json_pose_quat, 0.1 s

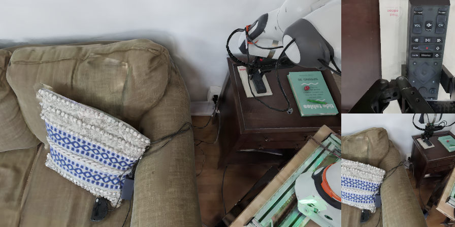R 477 -301 28, -8 4 -100, 53 85 0, 47. Camera 209 473 965, 36 -31 -88, -65 -76 0
{"arm": {"position": [0.477, -0.301, 0.028], "rotation": [0.043, -0.274, -0.961, -0.010], "gripper": 0.047}}

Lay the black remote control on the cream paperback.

{"arm": {"position": [0.478, -0.302, 0.027], "rotation": [0.043, -0.274, -0.961, -0.008], "gripper": 0.007}}
